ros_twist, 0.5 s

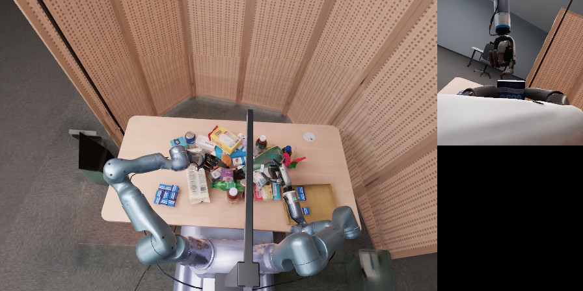R 386 -143 302, 7 98 21, 90 -15 41, 32, tips -26 95 111, -45 126 133, -46 75 91, -54 66 72, -70 68 55. L 388 44 318, -3 -97 -25, 58 19 -79, 52, tips -3 88 125, 12 134 140, 18 75 88, 38 80 89, 57 85 83. Camera -96 35 1308, 51 3 -86, 7 -100 1

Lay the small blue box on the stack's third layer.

right_twist: {linear: {x: 0.008, y: 0.174, z: 0.027}, angular: {x: 0.38, y: -0.22, z: 0.46}}
right_gripper: {position: 0.012}
right_thumb: {thumb_x: 0.000, thumb_y: 0.000, thumb_z: 0.000}
right_index: {index_x: 0.000, index_y: 0.000, index_z: 0.000}
right_middle: {middle_x: 0.000, middle_y: 0.000, middle_z: 0.000}
right_ring: {ring_x: 0.000, ring_y: 0.000, ring_z: 0.000}
right_little: {little_x: 0.000, little_y: 0.000, little_z: 0.000}
left_twist: {linear: {x: 0.007, y: -0.118, z: 0.001}, angular: {x: -0.29, y: 0.12, z: 0.12}}
left_gripper: {position: 0.058}
left_thumb: {thumb_x: 0.000, thumb_y: 0.000, thumb_z: 0.000}
left_index: {index_x: 0.000, index_y: 0.000, index_z: 0.000}
left_middle: {middle_x: 0.000, middle_y: 0.000, middle_z: 0.000}
left_ring: {ring_x: 0.000, ring_y: 0.000, ring_z: 0.000}
left_little: {little_x: 0.000, little_y: 0.000, little_z: 0.000}
